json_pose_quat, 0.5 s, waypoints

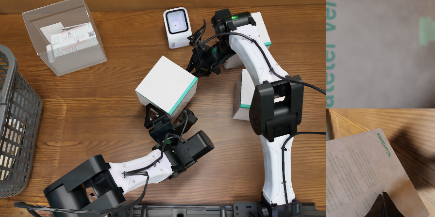R 411 -22 128, -23 71 -67, 11 -66 -74, 0. L 289 79 132, 88 39 -27, -16 -29 -94, 62. Camera 30 24 915, 33 3 -94, -1 -100 -4
{"right": {"position": [0.411, -0.022, 0.128], "rotation": [0.399, -0.908, -0.095, 0.084], "gripper": 0.000}, "left": {"position": [0.289, 0.079, 0.132], "rotation": [0.470, -0.709, 0.364, -0.379], "gripper": 0.062}}

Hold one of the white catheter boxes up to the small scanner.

{"right": {"position": [0.370, 0.034, 0.124], "rotation": [0.441, -0.872, -0.102, 0.184]}, "left": {"position": [0.271, 0.051, 0.133], "rotation": [0.468, -0.744, 0.261, -0.400]}}
